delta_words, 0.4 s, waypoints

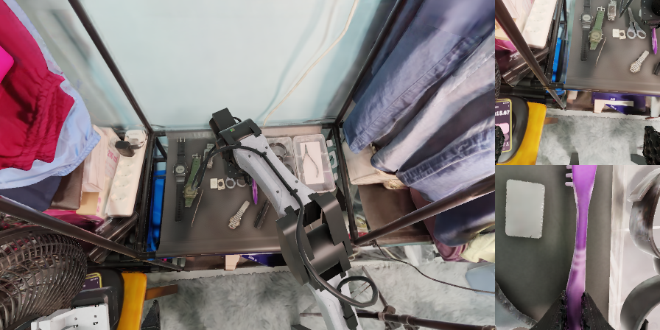R 17 736 317, 19 97 17, 98 -20 4, 11. L -176 454 -23, -8 73 68, 99 0 12, 94. Camera 754, 0 91 41, 100 0 0

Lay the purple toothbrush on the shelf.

R right 2 tipaway 0 open 14 L right 1 away 1 tipaway 0
